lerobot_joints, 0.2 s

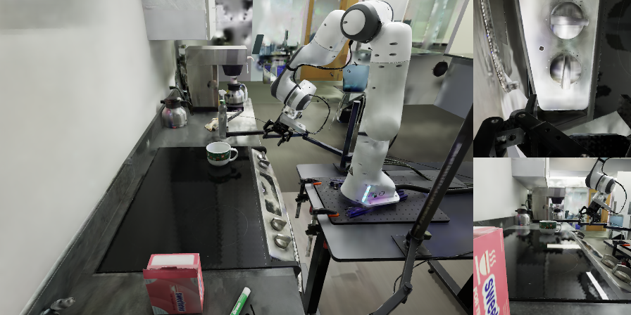R joints -25 7 -23 -148 79 157 -32, 328 -342 79, 48 -1 -88, 88 0 48, 85. Camera 533 835 670, -2 -86 -50, -100 2 0
{"j1.pos": -24.9, "j2.pos": 6.6, "j3.pos": -22.8, "j4.pos": -148.2, "j5.pos": 79.5, "j6.pos": 157.2, "j7.pos": -32.1, "grip.pos": 100}

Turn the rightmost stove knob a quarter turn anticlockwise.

{"j1.pos": -24.8, "j2.pos": 5.2, "j3.pos": -23.0, "j4.pos": -149.4, "j5.pos": 77.0, "j6.pos": 157.4, "j7.pos": -29.8, "grip.pos": 99}
